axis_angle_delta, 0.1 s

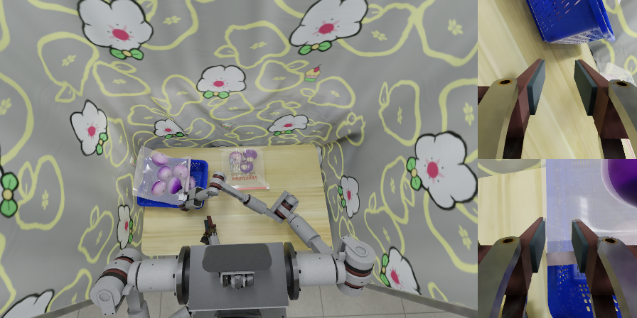R 291 270 149, 2 59 -81, 99 -12 -6, 25. L 213 147 61, 90 22 -38, 44 -44 78, 30. Camera 63 -7 1347, 35 -1 -94, -3 -100 0

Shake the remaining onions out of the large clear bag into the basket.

right position: -0.1 3.6 -0.8; rotation: 1.00 -0.05 0.01 10.9; gripper: 0.0
left position: 0.0 0.0 0.0; gripper: 3.2
